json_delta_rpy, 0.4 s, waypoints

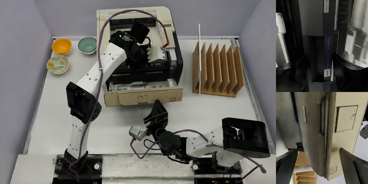R 209 -33 159, 92 39 -8, 9 0 100, 82. L 408 39 213, 32 -37 -87, -95 -9 -31, 47. Camera -167 46 958, 50 0 -87, 0 -100 0

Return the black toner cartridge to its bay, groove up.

{"right": {"position": {"x": 1.2, "y": -12.3, "z": -27.2}, "rotation": {"roll": -6.3, "pitch": 2.0, "yaw": -0.8}}, "left": {"position": {"x": 1.7, "y": 4.3, "z": -5.7}, "rotation": {"roll": -1.0, "pitch": 2.5, "yaw": 0.1}, "grip": 0.25}}
